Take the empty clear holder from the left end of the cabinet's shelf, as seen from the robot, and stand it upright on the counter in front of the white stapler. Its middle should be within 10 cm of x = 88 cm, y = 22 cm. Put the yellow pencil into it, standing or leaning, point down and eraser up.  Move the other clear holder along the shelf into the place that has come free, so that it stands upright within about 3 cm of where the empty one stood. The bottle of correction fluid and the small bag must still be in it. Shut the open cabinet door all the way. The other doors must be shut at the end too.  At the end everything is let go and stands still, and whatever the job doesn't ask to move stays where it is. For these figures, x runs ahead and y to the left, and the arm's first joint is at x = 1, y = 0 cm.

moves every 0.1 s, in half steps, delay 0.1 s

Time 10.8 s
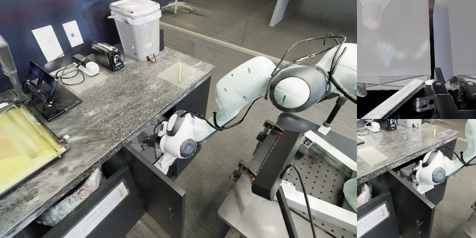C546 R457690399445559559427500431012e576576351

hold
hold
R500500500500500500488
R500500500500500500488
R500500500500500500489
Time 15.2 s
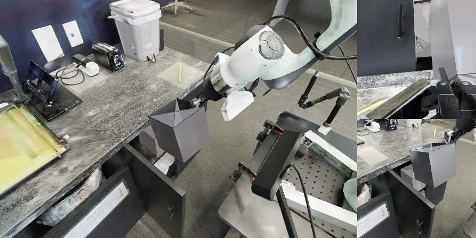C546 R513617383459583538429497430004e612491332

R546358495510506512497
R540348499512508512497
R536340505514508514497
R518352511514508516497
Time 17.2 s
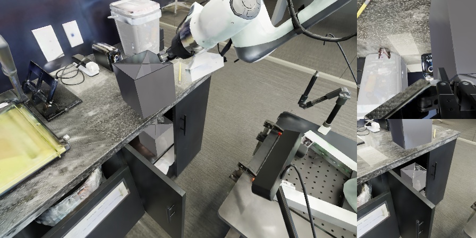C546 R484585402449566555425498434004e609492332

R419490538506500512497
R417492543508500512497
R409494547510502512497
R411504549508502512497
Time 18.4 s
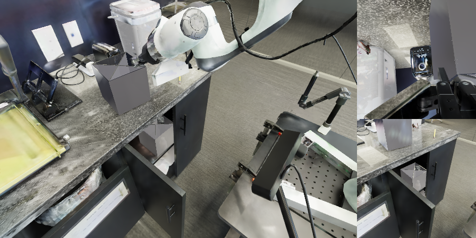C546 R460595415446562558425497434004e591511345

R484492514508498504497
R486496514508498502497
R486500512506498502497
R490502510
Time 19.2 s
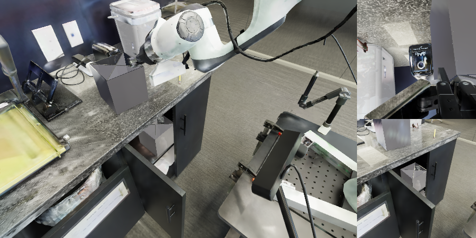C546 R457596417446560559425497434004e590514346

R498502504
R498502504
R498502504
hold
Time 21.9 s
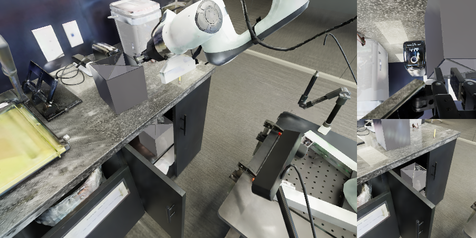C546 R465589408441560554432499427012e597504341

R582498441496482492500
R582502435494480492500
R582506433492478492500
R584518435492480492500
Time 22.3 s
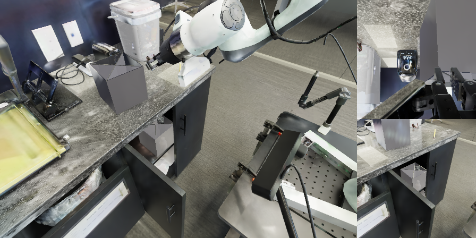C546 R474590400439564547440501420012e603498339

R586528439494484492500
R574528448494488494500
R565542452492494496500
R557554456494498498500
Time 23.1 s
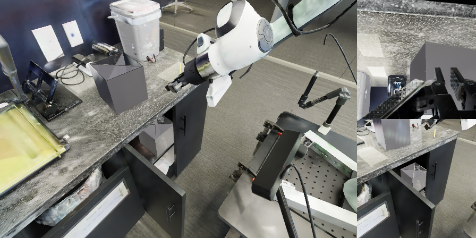C546 R490604387438568539448501415012e608495339

R528572485494504498500
R526574483494504498500
R528576483494502496500
R531586481496502496500
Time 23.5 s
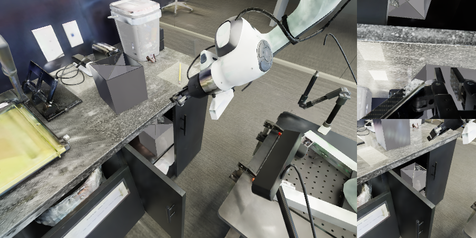C546 R494616385439569539447501415012e607498342

R526568483
R525574481494502498500
R525576481494502498500
R529588481494504496500
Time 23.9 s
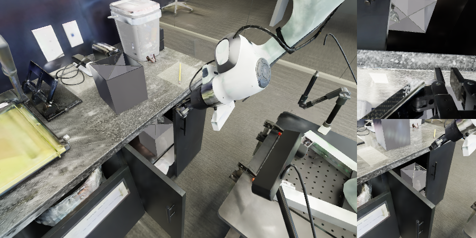C546 R496626383440570539447501415012e606501346

R526568485494504496500
R518574485494504496500e499538548
R510578486496502498500e498548554
R506582488496502498500
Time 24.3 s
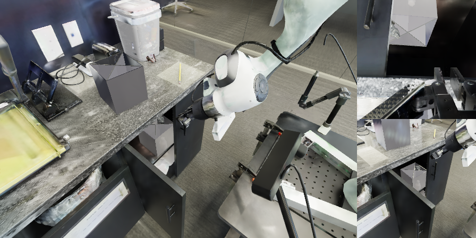C546 R499637382442572539445501417012e604506351

R496592492498504500500
R482596497500508502500
R470590499502508506500
R454588501502510508500
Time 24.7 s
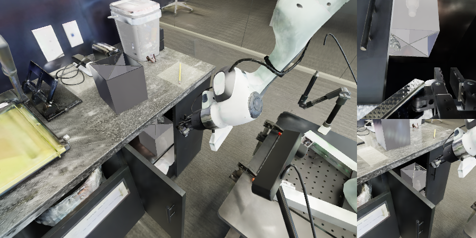C546 R498649381443571542442501418012e601514357

R444586504502510510500
R436584508502512510500e459602535
R450562506500508506500e471578525
R450562510500508506500
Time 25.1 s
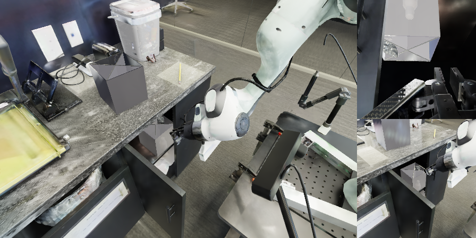C546 R491661382442566547438501422012e595526362

R447562518502508506500
R447558522504508506500
R439562528504508506500
R435566534502508504500
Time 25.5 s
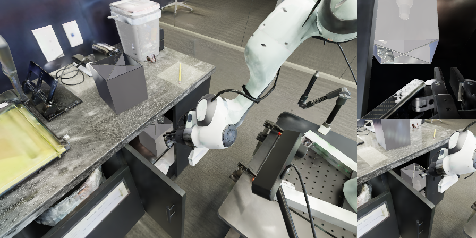C546 R483668385441563551434500425012e591537364

R449554530
R451550535502504500500
R455544535
R459540535502502496500
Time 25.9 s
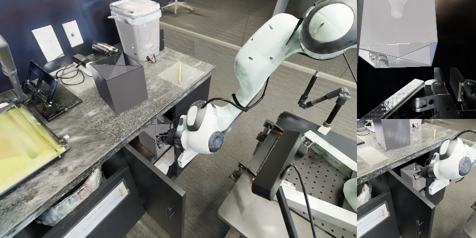C546 R475674390441560555431498428012e586547363

R471534525e476544485
R477532519e475538483
R480530515498500494500
R480526513
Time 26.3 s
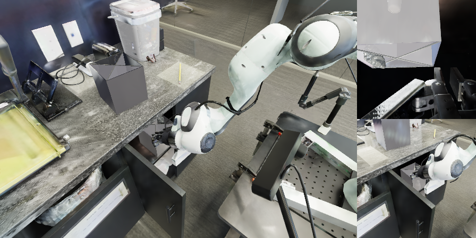C546 R470677395441558557431500428012e584554362

R484526510496502496500
R488528510496502494500
R492528510496502494500
R494528508496502494500
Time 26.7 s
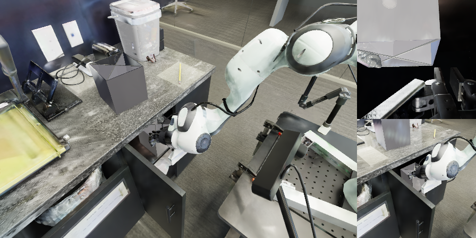C546 R466678397441556558430499429012e582557360

R494526508496502492500e486522484
R496524504496502492500e486518484
R498520500496500492500
R500516496496500492500
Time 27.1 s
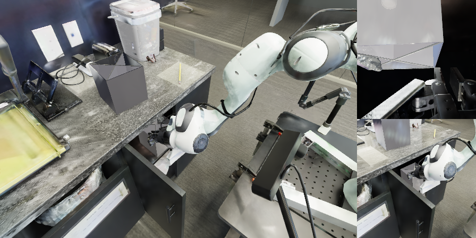C546 R465680399441556558429499429012e581560359

R504516496494500494500
R508516498494500492500
R510516498494500492500
R508512500496500494500
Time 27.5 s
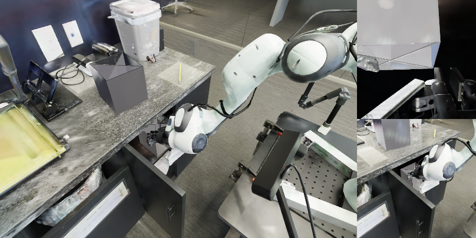C546 R464680398442557558429499429012e580561358

R504508498
R502504498
hold
hold
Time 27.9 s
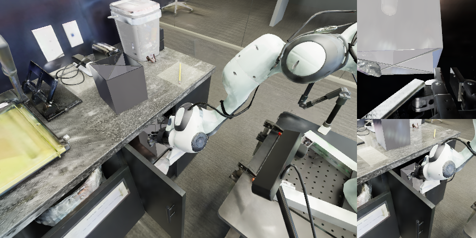C546 R465682398443559557429500429012e580561358

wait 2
R498504504
R496508508500498500500
R496510510
R494514512500496500500
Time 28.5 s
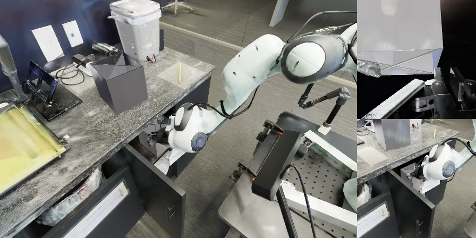C546 R465682399443559557430500429012e580562358

R494514512
R492514512
R492514512502496500500
R490514512502494502500e490522486
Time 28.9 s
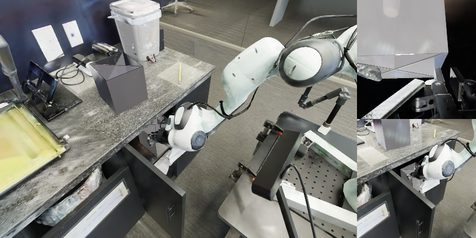C546 R464684400443560556430500428012e580564358

R490514510502494502500e488520484
R488512510
R486512508
R488512506
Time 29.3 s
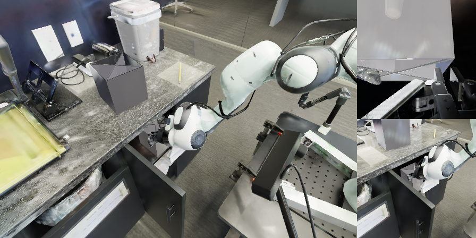C546 R464686402442560555432502426012e579567357

R490516508
R490518510
R490516510
R490516510e489528480
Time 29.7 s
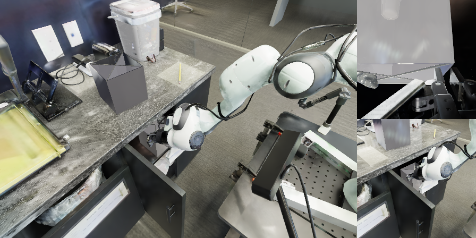C546 R462688403441560555432501426012e578570356

R490518510e487530478
R490514510
R490508506
R494506504
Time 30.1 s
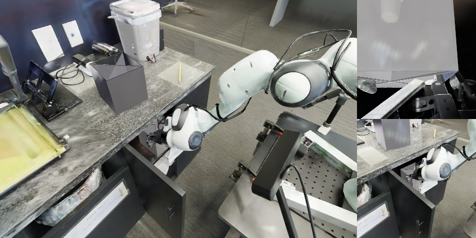C546 R461690404441559555433502426012e577574354

R498506504
R502506506
R502504506
R502502504
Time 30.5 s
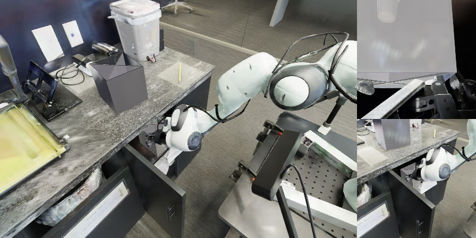C546 R460690404441559555433501426012e577575353

hold
hold
hold
hold
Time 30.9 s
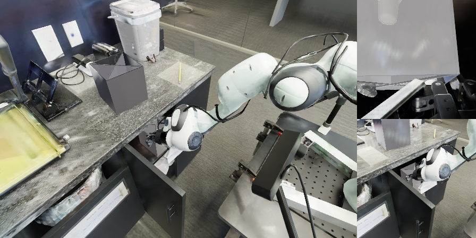C546 R461690404441559555432500427012e577575353

hold
hold
hold
R500500500500500500488
R500500500500500500488
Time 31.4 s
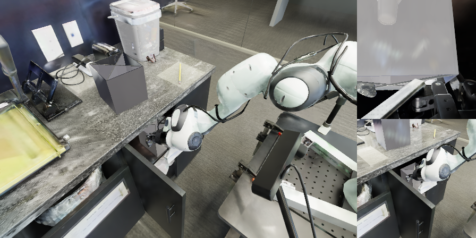C546 R461690404441559555432500427012e577575353

R500500500500500500488
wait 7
R490492490504500496497
R479484481508500492497
R467484463508500492497
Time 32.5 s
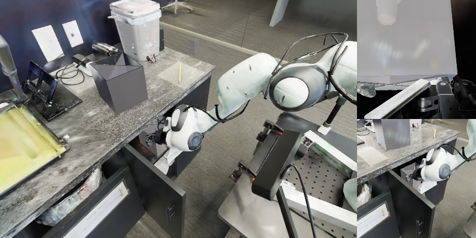C546 R460690404441559555432500427003e576575352

R456484447508498494497
R466484439508500496497
R480486443508504498497
R495486460508506496497
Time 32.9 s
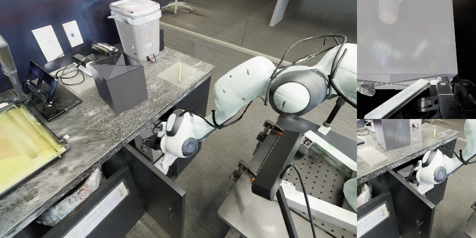C546 R455690396442560555432501426003e574575349

R509486468506506496497
R515484472502506496497
R521484473500506496497
R521484473500506498497
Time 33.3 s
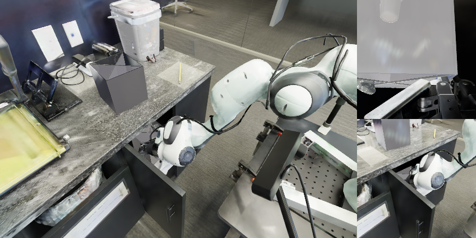C546 R455691390443559557431503428003e572574346

R519484473500506498497e490452492
R517484477500506498497e490456492
R515490482500506500497
R516494486498506502497
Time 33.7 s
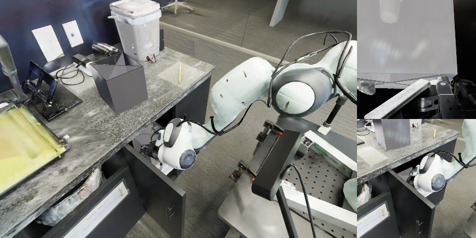C546 R455690387443559557430503428003e571572346

R516500488496506504497
R516500490496504502497
R516500490
R516500490
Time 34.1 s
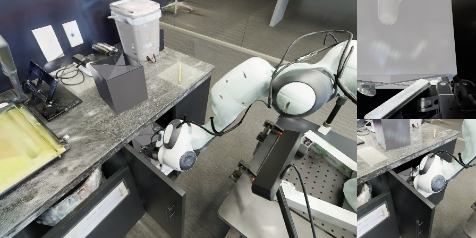C546 R455690386443559558429501429003e571571345

R516500490
R516500490
R516500492
R514500494
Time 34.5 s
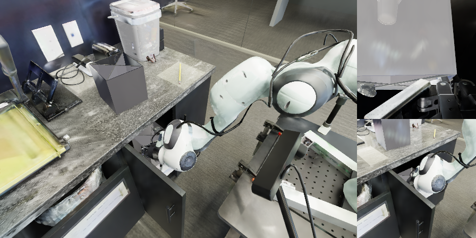C546 R456690386443559558429500430003e571570345

R510500496
R508500498
R504500500
hold
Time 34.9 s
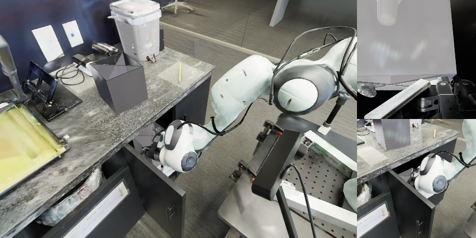C546 R457691385444559557428500430003e571569345

hold
R500500502500500500514
R500500502500500500510
R500500502500500500510
